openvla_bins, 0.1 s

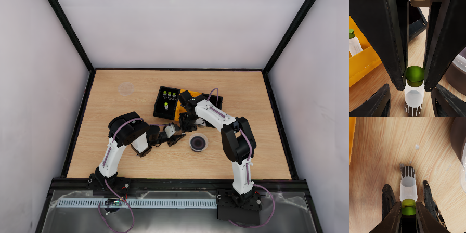R 44 69 997, -26 53 80, 27 84 -47, 15. L 38 83 1022, 91 -20 37, 36 82 -44, 39. Camera 968, 0 -49 -87

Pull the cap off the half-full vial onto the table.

128 128 128 128 128 128 0 128 128 128 128 128 128 109
